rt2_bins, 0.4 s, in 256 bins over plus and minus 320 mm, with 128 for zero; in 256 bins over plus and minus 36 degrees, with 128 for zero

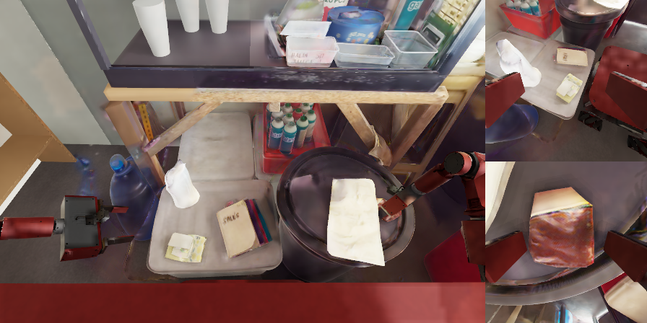R 483 -517 26, 10 6 -99, 51 -86 0, 91. L 379 338 132, 34 -69 -64, -90 -43 -1, 92. Base. Camera 94 -2 760, 64 0 -77, 0 -100 0

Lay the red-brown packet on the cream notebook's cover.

0 128 128 124 128 128 128 18 128 128 128 128 128 128 0 128 128 128
